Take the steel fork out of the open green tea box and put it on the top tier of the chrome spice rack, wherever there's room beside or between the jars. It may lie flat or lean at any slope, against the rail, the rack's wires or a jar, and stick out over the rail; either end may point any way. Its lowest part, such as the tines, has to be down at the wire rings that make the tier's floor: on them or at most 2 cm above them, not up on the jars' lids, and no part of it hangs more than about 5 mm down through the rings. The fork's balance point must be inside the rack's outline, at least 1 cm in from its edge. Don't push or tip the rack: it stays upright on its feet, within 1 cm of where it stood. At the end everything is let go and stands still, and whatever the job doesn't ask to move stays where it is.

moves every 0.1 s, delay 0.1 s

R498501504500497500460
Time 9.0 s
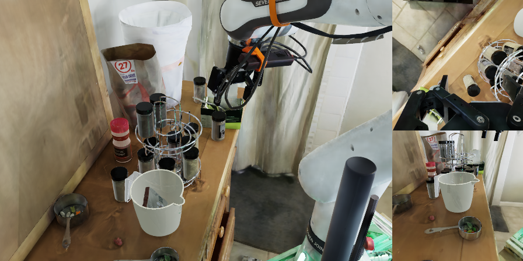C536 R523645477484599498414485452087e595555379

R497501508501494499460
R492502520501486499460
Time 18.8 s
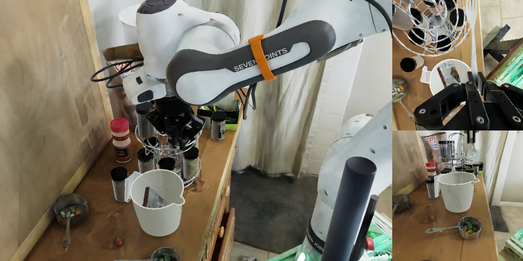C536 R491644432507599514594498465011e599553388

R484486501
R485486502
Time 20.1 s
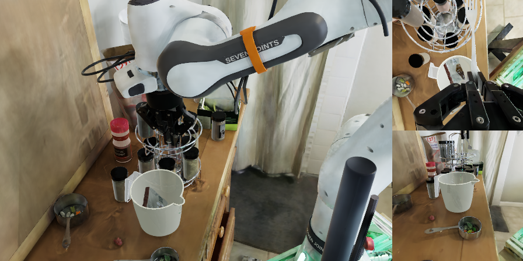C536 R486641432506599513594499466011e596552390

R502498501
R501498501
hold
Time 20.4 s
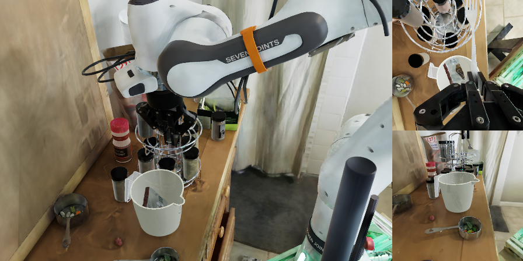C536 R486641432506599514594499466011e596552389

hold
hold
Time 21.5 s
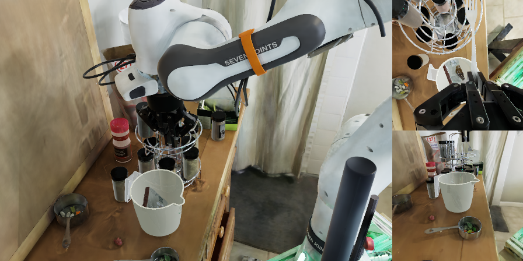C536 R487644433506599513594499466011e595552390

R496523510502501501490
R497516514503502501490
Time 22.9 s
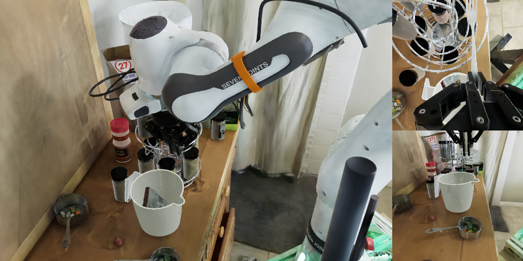C536 R489654440510597520594497466011e591551392

R494506503501502502490
R495506502
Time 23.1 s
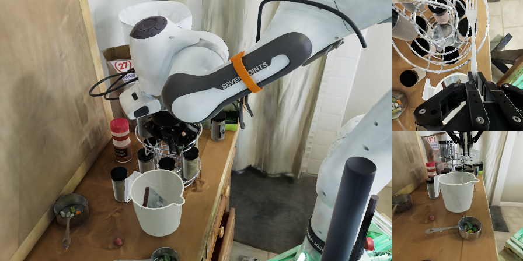C536 R488654440509597520594498466011e591551392

R497505501
R498503500
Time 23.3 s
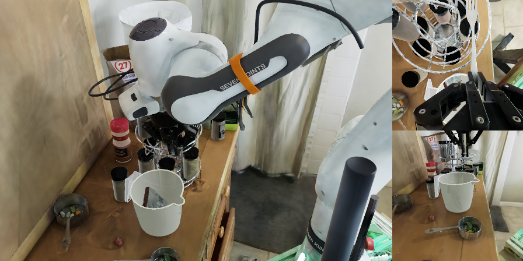C536 R487655441509597521594499465011e590551392

R500501500
hold
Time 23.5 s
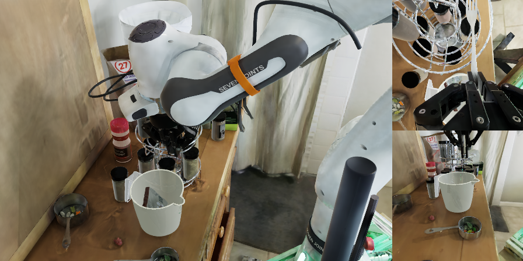C536 R487656441509597521593499465011e589551392

hold
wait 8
R501499500500500501518
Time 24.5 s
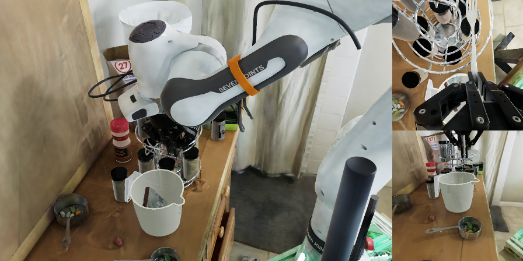C536 R487656441509597521593499465011e589551392

R501499500500500500518
R500499500500500500518
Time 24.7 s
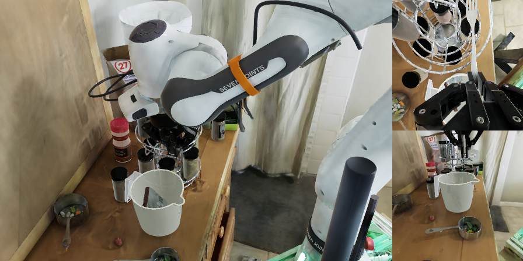C536 R487656441508597521593500464012e589551392

R500500500500500500516
R500500500500500500506
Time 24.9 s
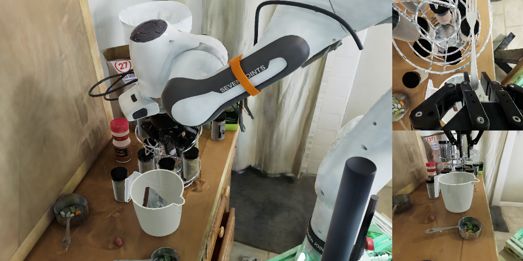C536 R487655441508597521593500464026e590551391

hold
hold
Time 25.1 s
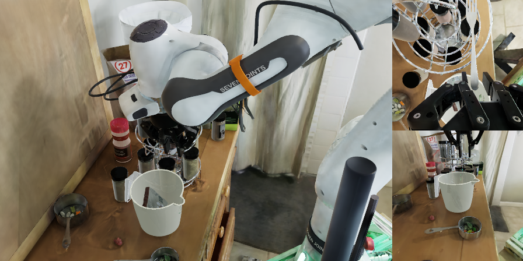C536 R487655441508597521593500464029e590551391

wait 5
R498487496
R497474493
R496455488500500500540
R495440483499500499540
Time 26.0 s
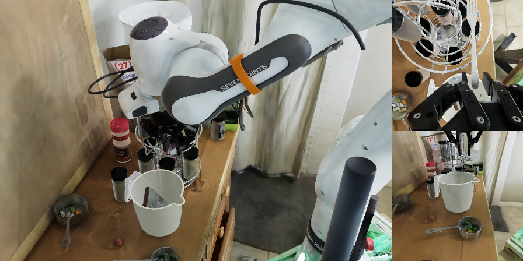C536 R487653441507597522593501464031e591551391

R497451483499500499540
R498468486498500499540
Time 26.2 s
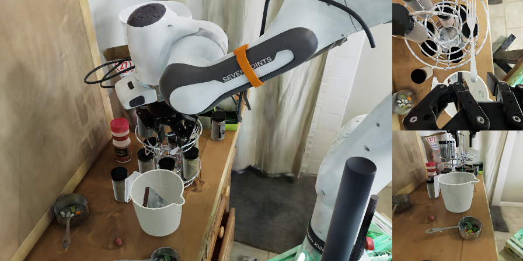C536 R486645440507597524593502465047e593552390

R500486488496500498535
R501497490496500497525
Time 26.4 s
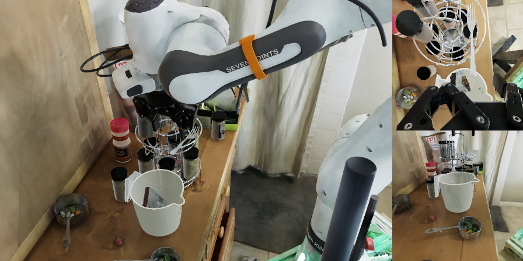C536 R485640439506597525594504465067e595552389

R501500490495500497515
R500500491495500497506
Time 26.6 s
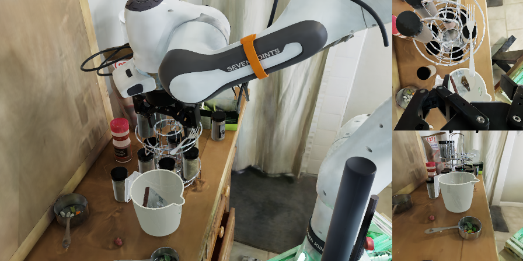C536 R486639439506597525593503464084e595552389

R498499492496499498500
R497499495497499499500
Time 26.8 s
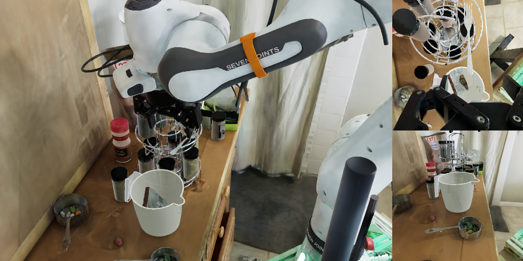C536 R486639438507597523593501464087e595552389

R497499497
R499500499
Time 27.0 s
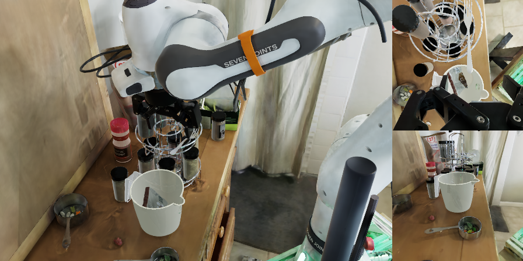C536 R486639437508597521593500465087e595552389

hold
hold
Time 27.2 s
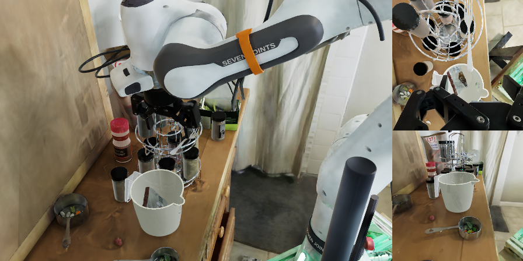C536 R486639437508598521594500465087e594552389

hold
hold
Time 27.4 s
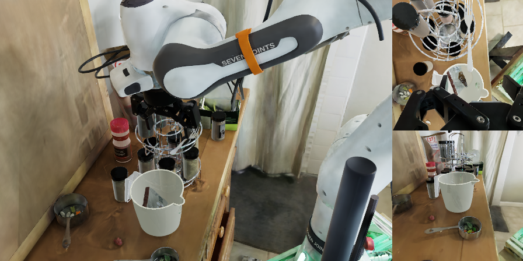C536 R485639437508598521594500465087e594552389

hold
hold
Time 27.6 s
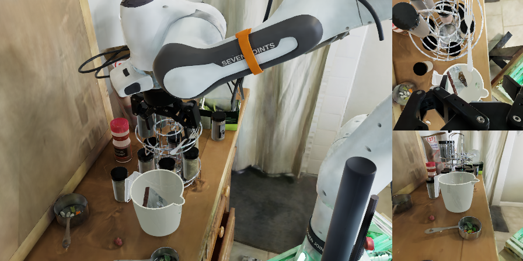C536 R485639437508598521594500465087e594552389

hold
hold
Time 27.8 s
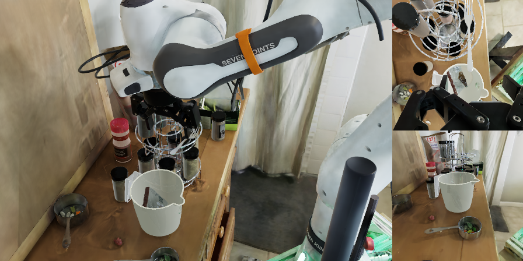C536 R485639437508598521594500465087e594552389

hold
hold
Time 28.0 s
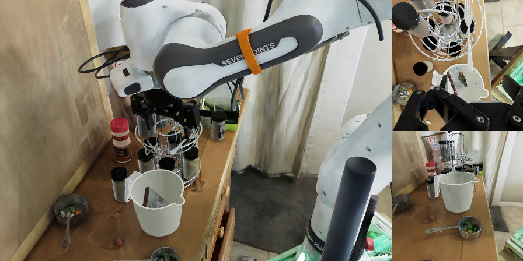C536 R485639437508598521594500465087e594552389

hold
hold
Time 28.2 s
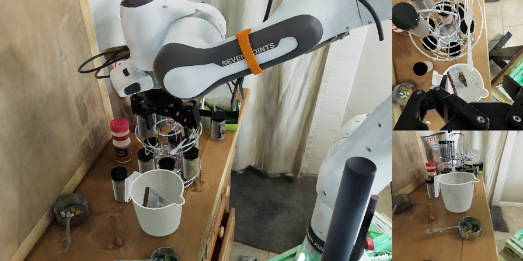C536 R485639437508598521594500465087e594552389

hold
hold
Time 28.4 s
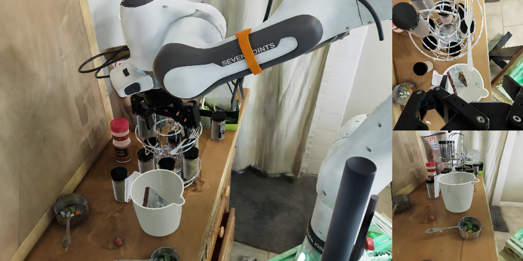C536 R485639437508598521594500465087e594552389

done
